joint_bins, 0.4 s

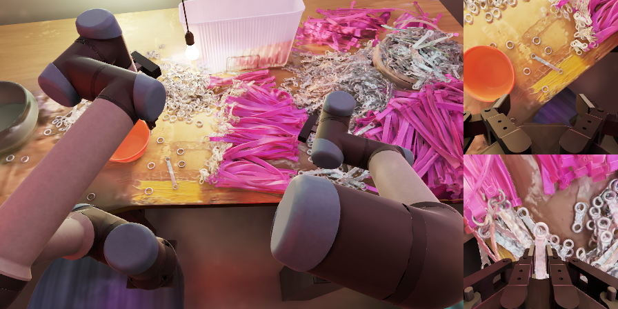R joints -202 -109 147 -129 -94 -80, 296 -274 96, -2 -7 -100, 85 -53 2, 13. L joints -205 -116 116 -90 -90 18, 331 272 315, -1 0 -100, -67 -74 1, 85. Camera -172 20 942, 51 0 -86, -3 -100 -2

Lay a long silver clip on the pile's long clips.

125 122 133 129 132 118 0 128 128 128 128 128 128 255
